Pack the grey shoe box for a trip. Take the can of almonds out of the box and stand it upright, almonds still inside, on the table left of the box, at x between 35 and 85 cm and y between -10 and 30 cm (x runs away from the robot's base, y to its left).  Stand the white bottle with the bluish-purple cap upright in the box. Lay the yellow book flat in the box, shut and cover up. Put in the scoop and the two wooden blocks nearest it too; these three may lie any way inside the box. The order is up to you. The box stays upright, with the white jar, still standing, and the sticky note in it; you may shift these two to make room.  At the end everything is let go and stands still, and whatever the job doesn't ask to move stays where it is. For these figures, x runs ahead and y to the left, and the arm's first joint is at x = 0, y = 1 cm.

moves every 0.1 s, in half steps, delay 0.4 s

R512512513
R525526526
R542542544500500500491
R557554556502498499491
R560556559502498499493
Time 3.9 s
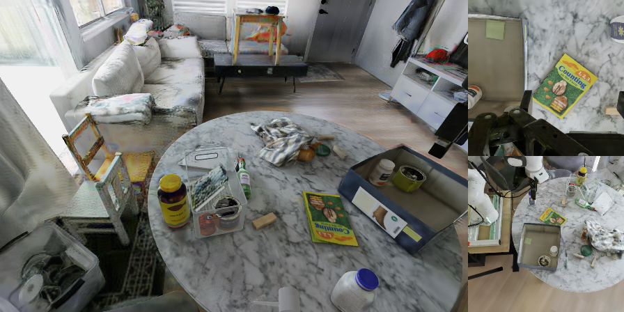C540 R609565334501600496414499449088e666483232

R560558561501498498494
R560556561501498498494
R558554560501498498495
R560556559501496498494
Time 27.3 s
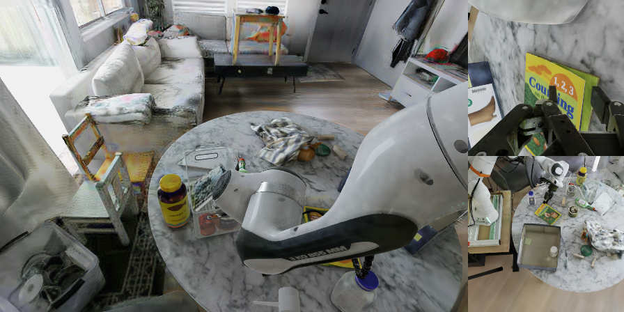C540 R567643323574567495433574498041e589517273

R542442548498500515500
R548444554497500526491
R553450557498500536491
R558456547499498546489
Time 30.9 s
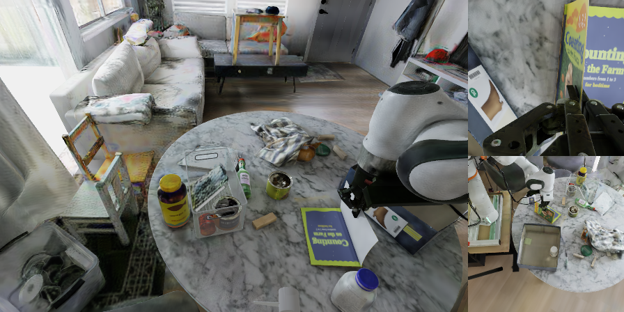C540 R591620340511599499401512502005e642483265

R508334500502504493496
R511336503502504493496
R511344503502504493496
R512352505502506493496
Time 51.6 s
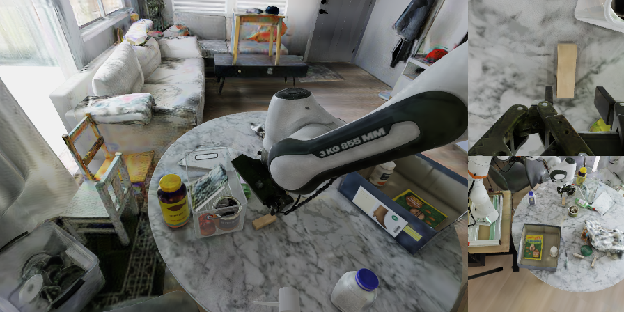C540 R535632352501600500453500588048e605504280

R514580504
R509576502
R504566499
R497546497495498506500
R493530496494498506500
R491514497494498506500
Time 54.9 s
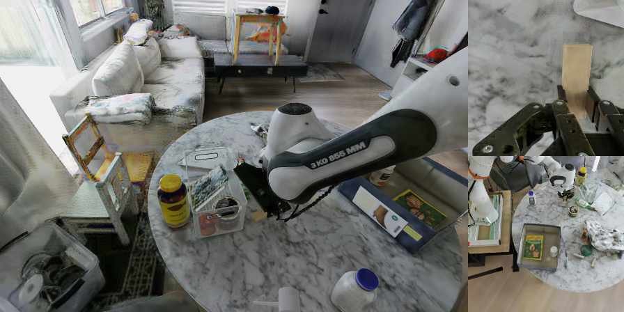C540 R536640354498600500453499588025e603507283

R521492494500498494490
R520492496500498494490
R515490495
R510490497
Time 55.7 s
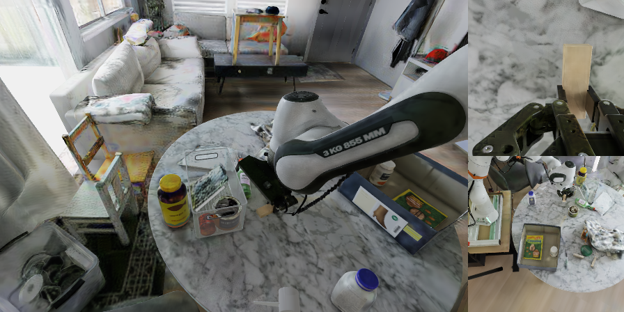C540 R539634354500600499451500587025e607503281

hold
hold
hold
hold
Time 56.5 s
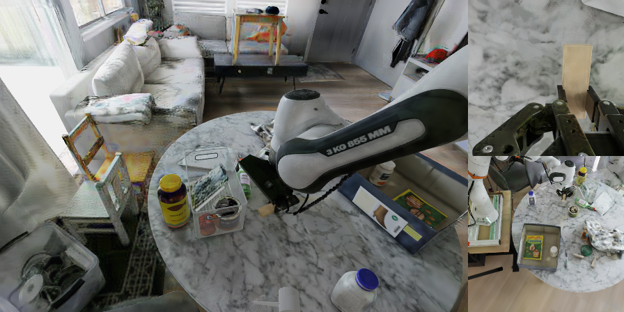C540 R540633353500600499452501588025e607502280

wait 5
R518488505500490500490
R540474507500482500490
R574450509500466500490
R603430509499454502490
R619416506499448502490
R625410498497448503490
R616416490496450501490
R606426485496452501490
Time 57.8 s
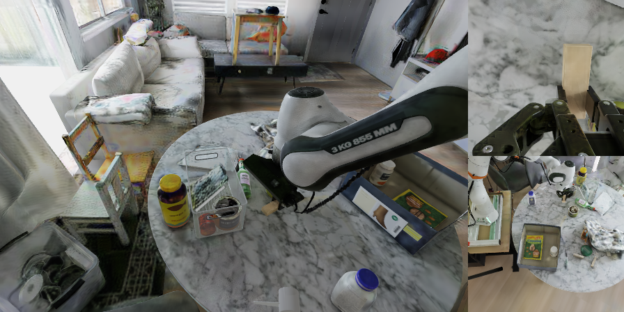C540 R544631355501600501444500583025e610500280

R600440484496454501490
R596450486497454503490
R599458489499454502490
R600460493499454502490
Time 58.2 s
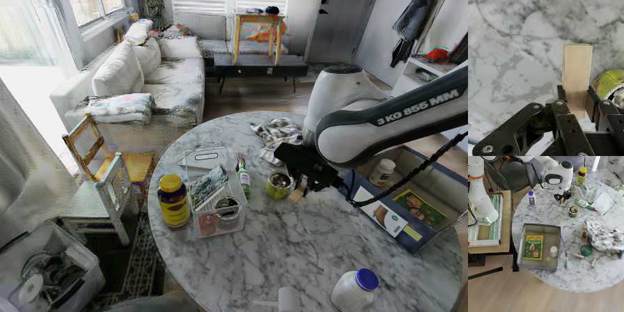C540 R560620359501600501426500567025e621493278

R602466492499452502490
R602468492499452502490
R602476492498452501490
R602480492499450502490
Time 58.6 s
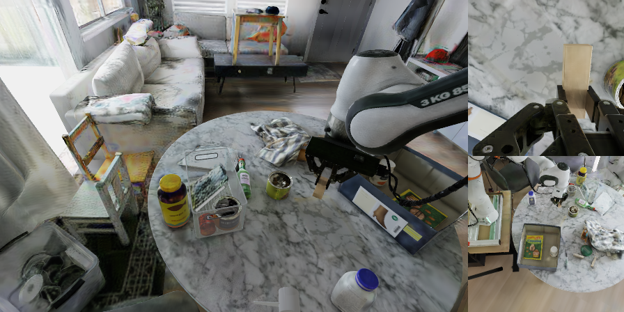C540 R573614359501600501413501550025e630488274

R600484493499450502490
R599488495499450502490
R599488497499450502490
R598490498499450504490
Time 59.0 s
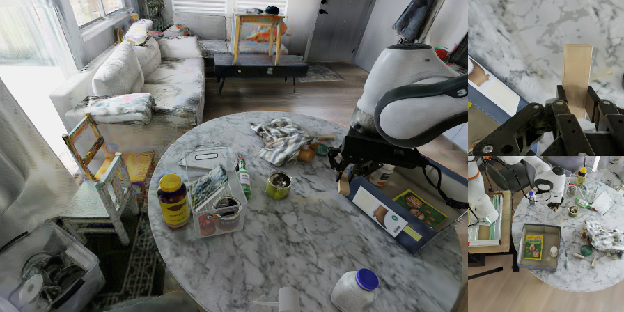C540 R588611361501600501404501529025e638485271

R596490500501450504490
R596492500501452504490
R594496501501454504490
R595500503504456505490
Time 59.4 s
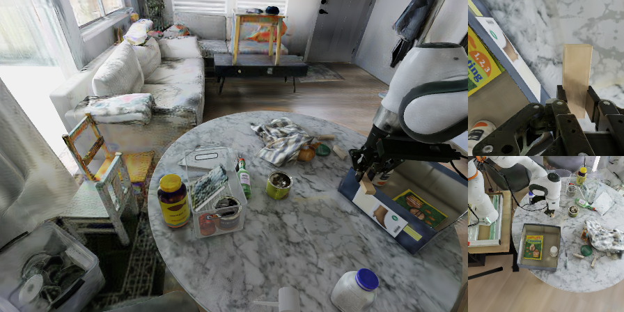C540 R602611361502600499400502506025e643483268

R591504504504458505490
R590512506504462505490
R590518506504466505490
R586522507504470505490
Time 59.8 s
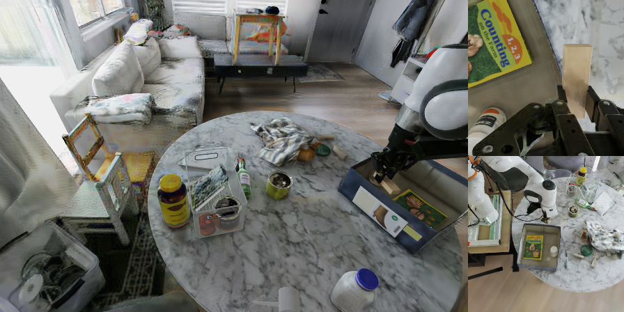C540 R617611362502600498401502484025e648482267

R582530509505474503490
R581538511505478503490
R577544512503482503490
R577552514503484503490
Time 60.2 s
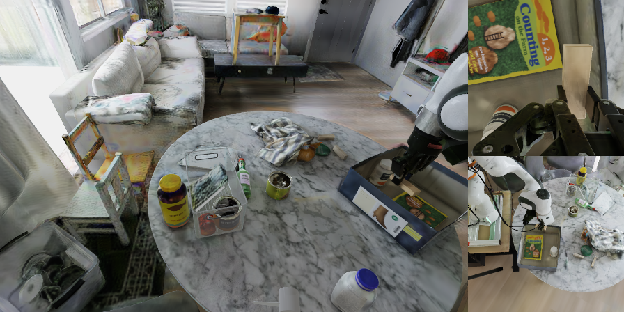C540 R631613363502600498405501468025e650482267

R579556518503486503490
R577556519503488503490
R573562520503490503490
R567566520504490501490
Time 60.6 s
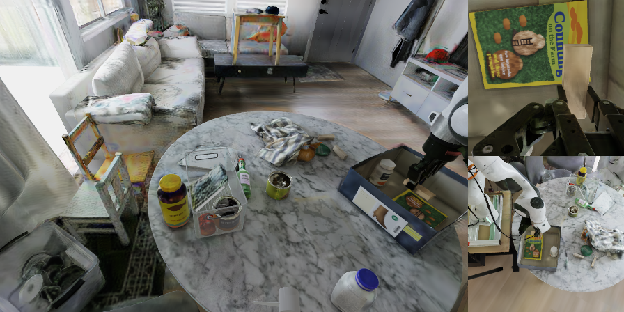C540 R644618363502600498409501458025e651483269

R548550519504492501490
R535552519504494499490
R520550519504496501490
R515548521504496501490
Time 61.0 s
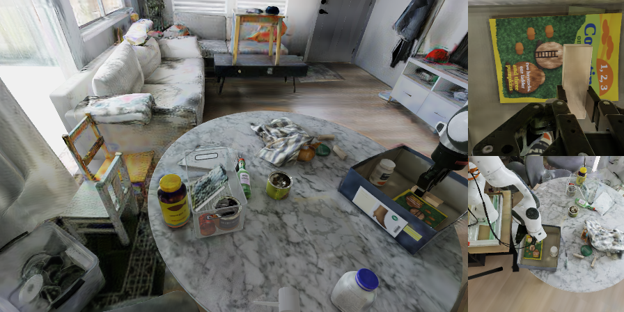C540 R654627364500600498411499454025e649485275

R513542521
R510536520
R508530520
R508526519
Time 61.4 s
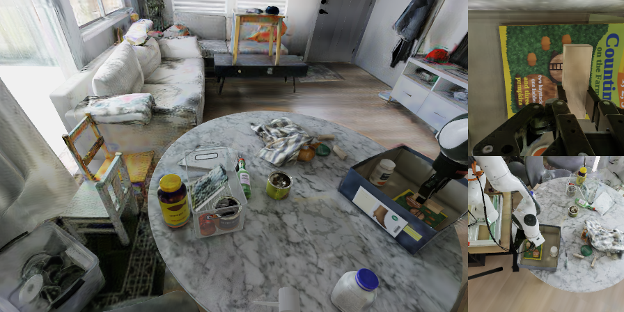C540 R659634364501600498412500452025e645488282

R508522519
R508518519
R508518519
R508518519505498503490
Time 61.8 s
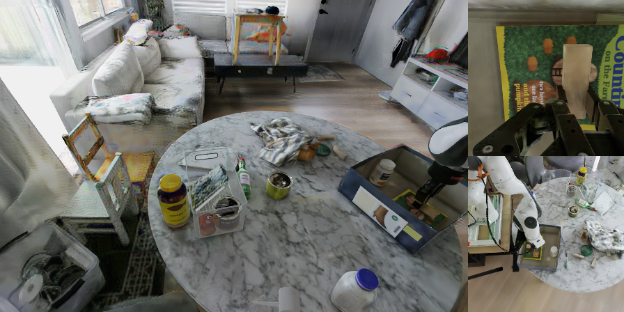C540 R660640364501600498412500452025e643490286

R508516519
R510512518
R509506516
R507504517
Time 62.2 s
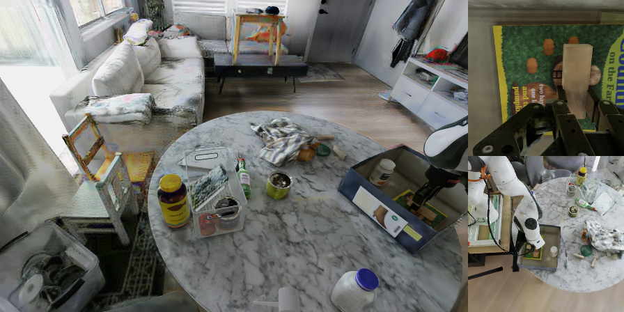C540 R660642364501600498412500452025e642492289

R507502517506500500490
R507500517506500500490
R506500513
R504502507
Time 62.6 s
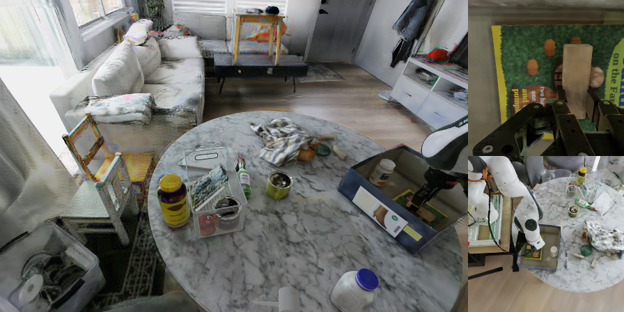C540 R660644364501600497413499451025e641493290

R501502504
hold
hold
hold
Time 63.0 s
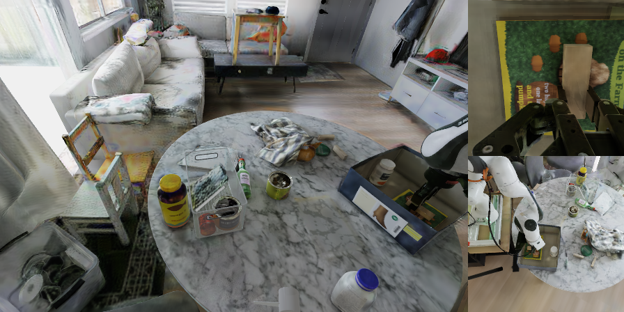C540 R660644366501600500413500452025e641493291

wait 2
R500498500500500500514
R500498500500500500512
R500498500500500500512
R500498500500500500505
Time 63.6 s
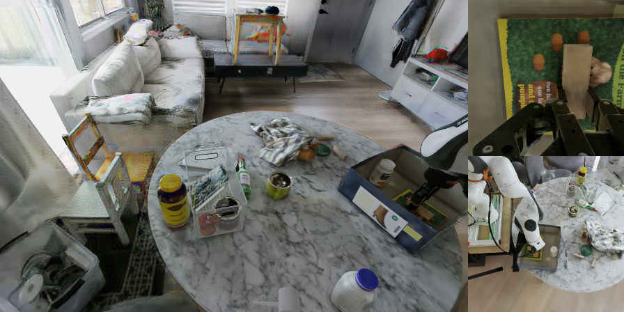C540 R661644366501600500413501451025e641493291

hold
hold
hold
hold
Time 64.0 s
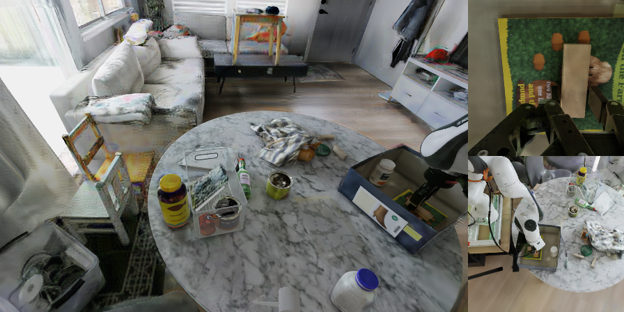C540 R661644366501600500413501451037e641493291

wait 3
R499474498
R497450497
R474416483498504501500
R447388464499508502500
R421372447497512505505
R407368428498514507505
R405382420498516507506
R411398418500516506500
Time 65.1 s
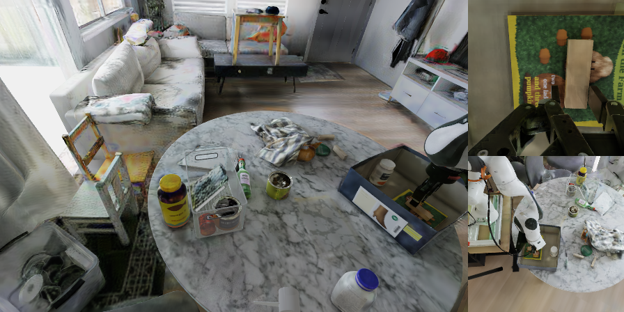C540 R661639368503600501413503451037e643491287

R416420421500516506500
R419438424499514504500
R419456426499514502500
R418466429498514501500
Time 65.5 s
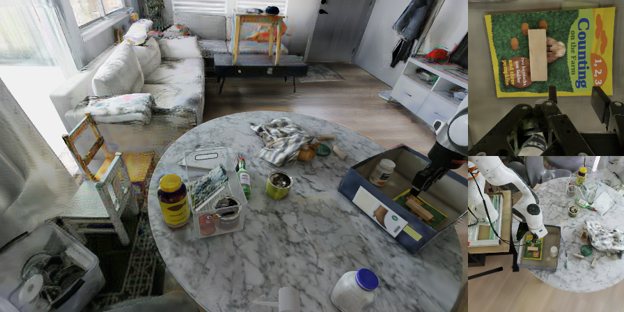C540 R649622363502600500410502457043e651483271

R423474431498514499500
R423482431498514499507
R423488431498516499507
R428492434499514498505
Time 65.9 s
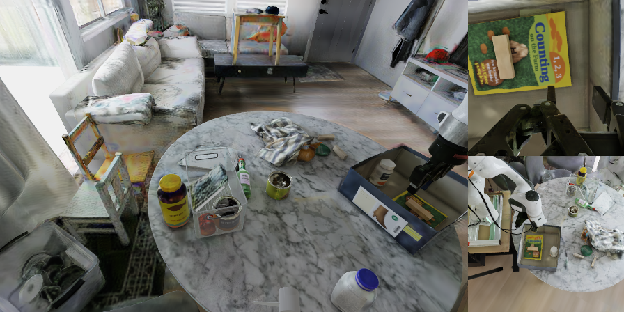C540 R636613355500600501407500463044e658481258

R425494433499516498500
R425496433498516499500
R426496435498516499500
R424496435498516499505
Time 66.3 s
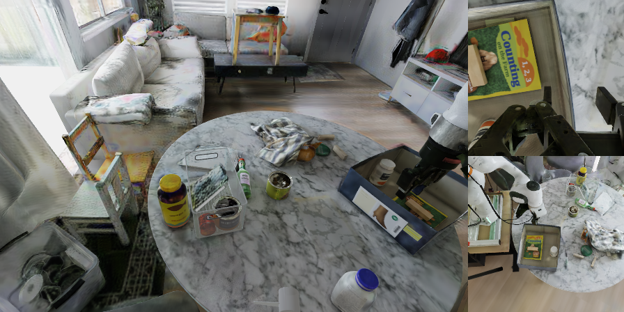C540 R622611347499600501405500470051e659480253

R422496434498516499505
R424496435498516501505
R423496433498516501500
R423496433498516501500
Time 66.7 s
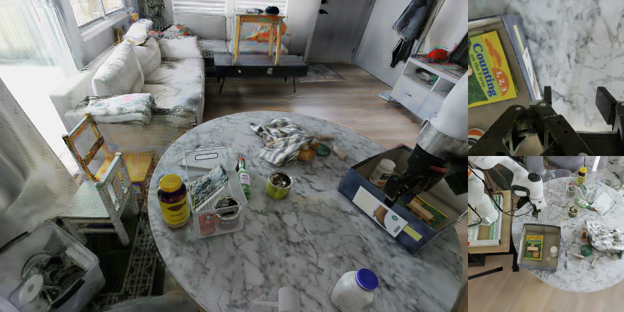C540 R612611340500600501403500476051e659480251

R426498435498516501500
R424498435498516499505
R423498438498518499505
R426500441496518499500
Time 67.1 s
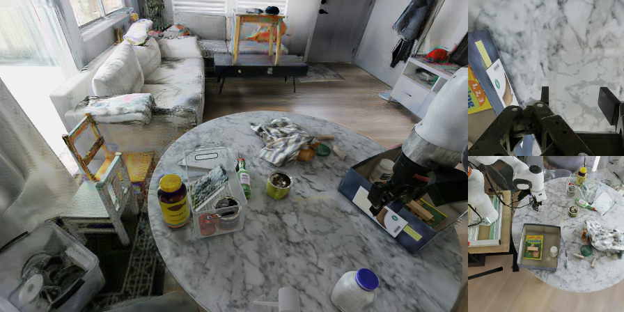C540 R599610333500600501402500482056e657480250

R422500444496518499500
R419502445496516499500
R420504449497516497500
R417508448497516497505
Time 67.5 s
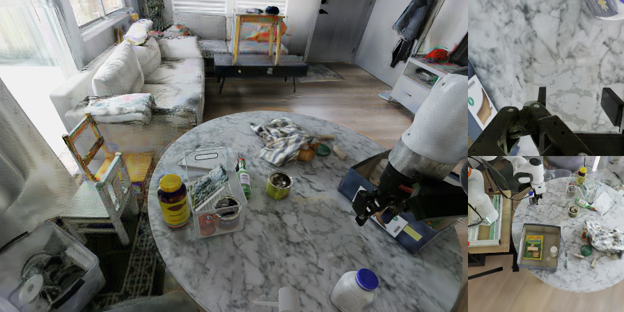C540 R588610325500600502401500489061e655480249

R415510446495518497505
R418510450495516497500
R416518450495516497500
R416526450497518497500
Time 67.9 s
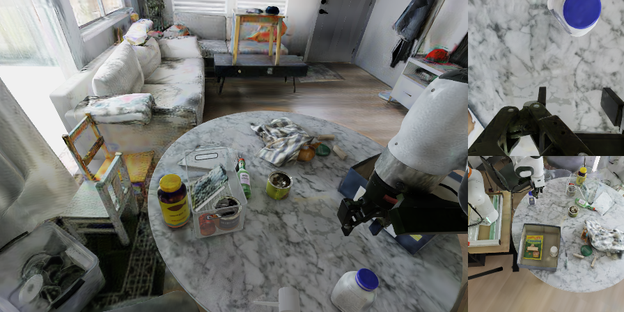C540 R576609317499600502400499495061e653480249

R418530452497516497500
R418544452497516497500
R420554455497516497500
R425558458497514497500
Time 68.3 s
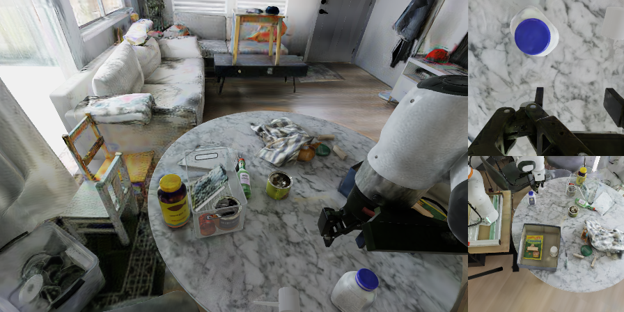C540 R563610309499600502400499503066e647480252

R435560465497512497500
R446556474499510496500
R457550482499508498500
R466542485501506498500
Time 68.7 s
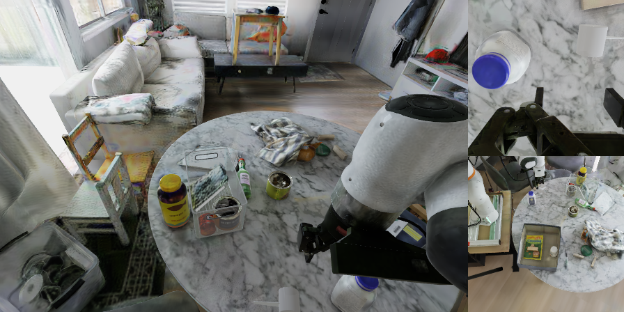C540 R553614303499600501400499509066e640481255

R473536487501506498500
R478530488
R480526489
R482526489
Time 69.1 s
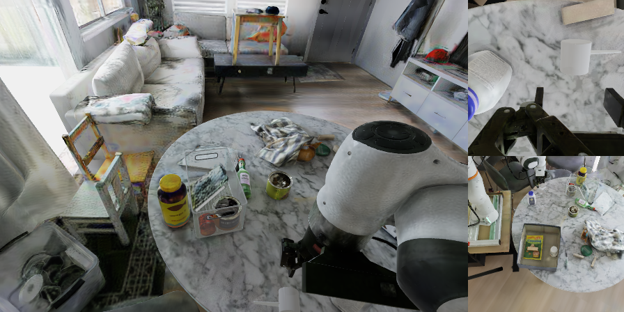C540 R546621299499600499401499514066e632484259

R484526490
R484526488501504498500
R486524489
R489518491
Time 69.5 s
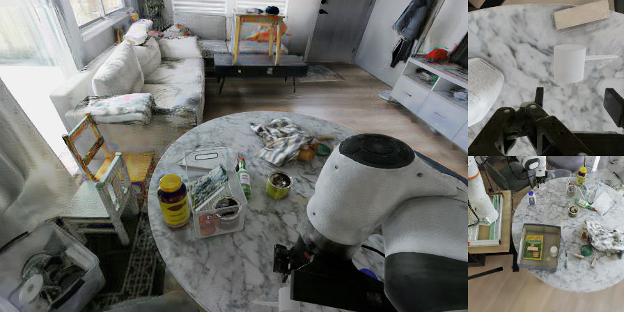C540 R544624298499600500401499515066e629485262

R491514492
R494510494
R494508495
R496508495
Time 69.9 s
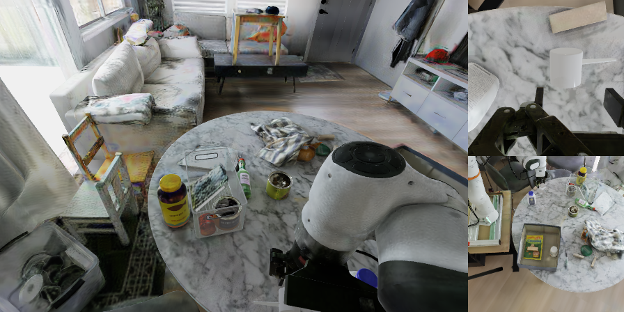C540 R542627297499600500401499516066e627486263

R496508495
R496506495
R498504499
hold
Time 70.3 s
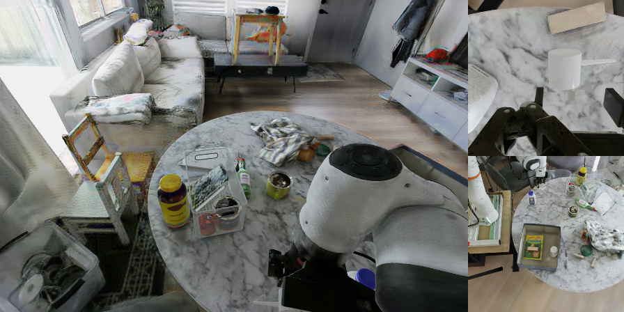C540 R541627297499600500401500517066e626486263

hold
hold
hold
R507522504500496500500
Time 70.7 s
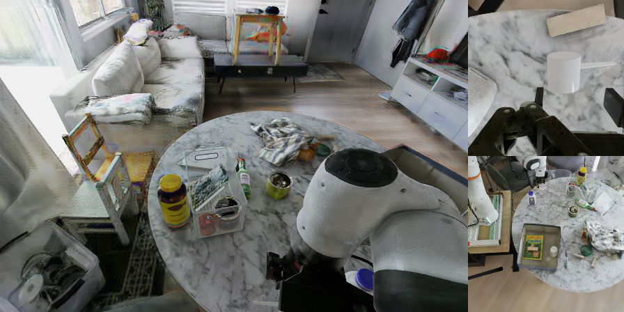C540 R541628296500600500401500517066e625487264

R511544507500492500500
R511572507500492500500
R511592507498492501500
R510590505
R507580504
R504556505
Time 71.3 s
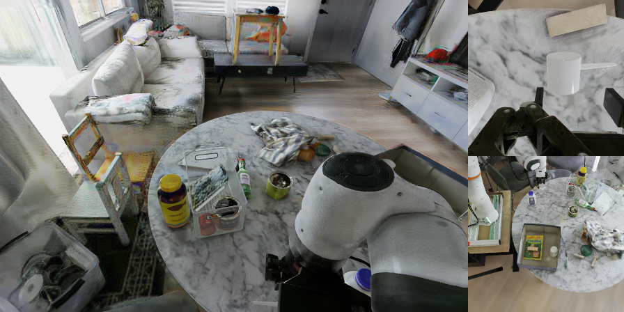C540 R541632296500600501401500515066e622488266

R502538506
R498518507
R497508505
R497500505
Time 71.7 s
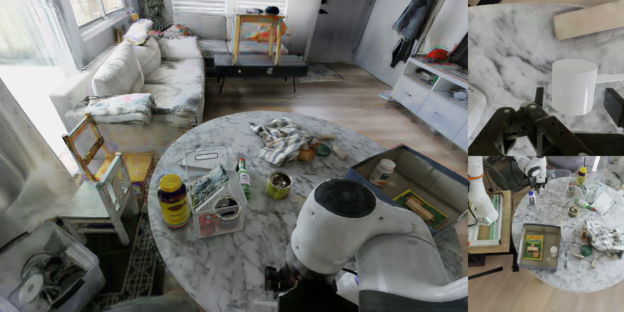C540 R542643296500600499401501513066e616492270

R499500504
hold
hold
R501500502502500499460
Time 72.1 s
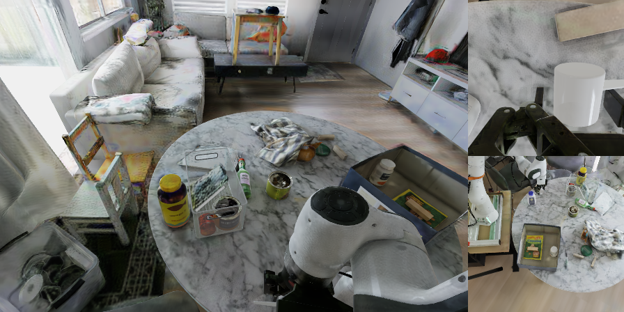C540 R542647297500600499401501513066e614494272

R500500500502500499460
R500500500500500500460
R500500500500500500460
R502500499500500500460
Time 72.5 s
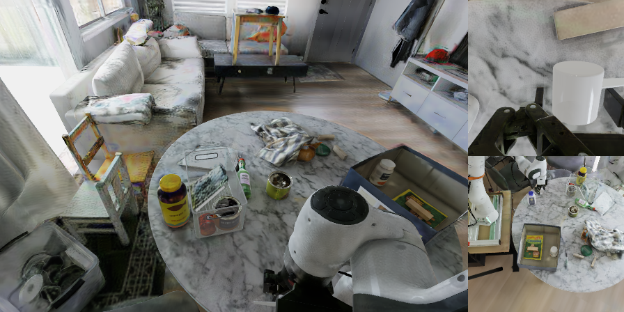C540 R542647297500600499401500513065e613494272

R502500499500500500460
R502500499500500500460
hold
hold
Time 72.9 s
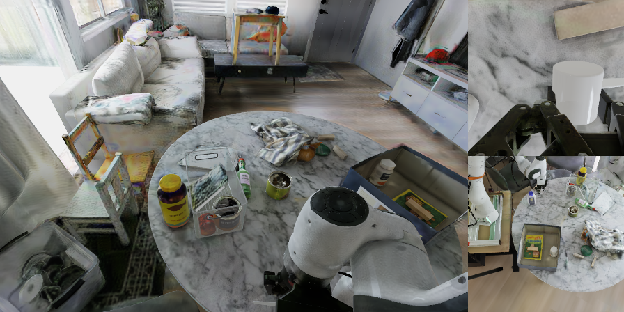C540 R542647297500600500401500512044e613494272

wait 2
R502482501
R505464503
R510438505
R514414506
R520408504
R525410501
R525434494
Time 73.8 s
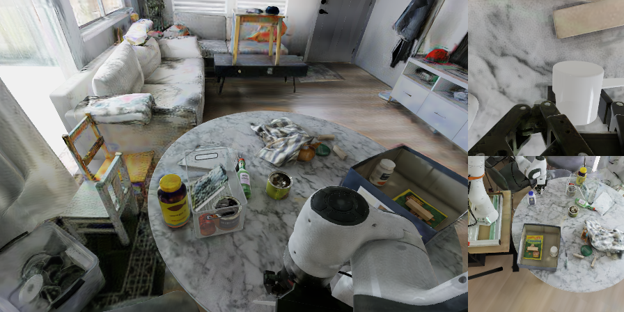C540 R542646297500600500401500513044e614494271

R524458491
R522478489
R520488490495498497490
R515490493
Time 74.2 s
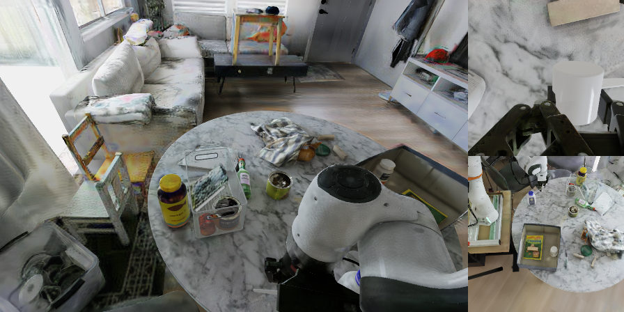C540 R541636300499600502401499514044e620490268

R508490498
R502492499
R499496498
hold
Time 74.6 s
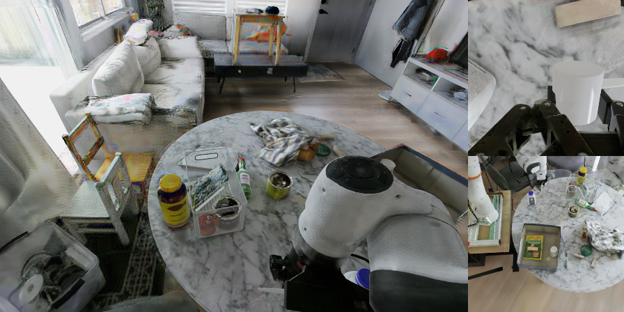C540 R543633299500600500401500513044e623488266

hold
hold
hold
hold
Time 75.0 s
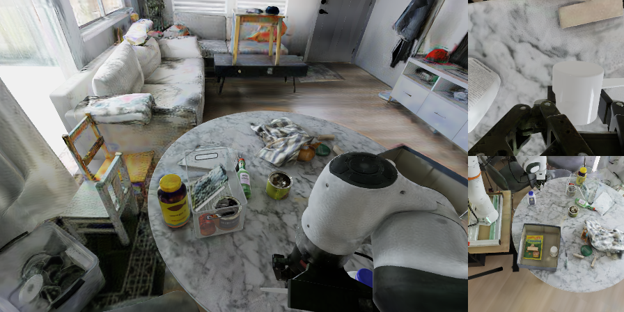C540 R544632298500600500401500512044e624487265

R511482509
R524464518500496500490
R549430529500492500490
R568400540500490500490
R583380546502488501490
R592370547502488501490
R595382544502488501490
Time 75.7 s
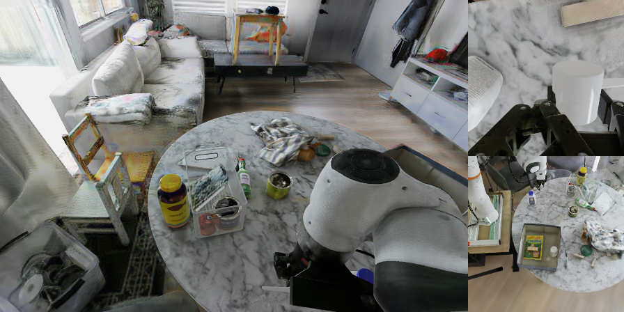C540 R546630299501600499401501512044e627486264

R594398541502488501490
R589424540502488501490
R583442540501490502490
R584460542501490502490
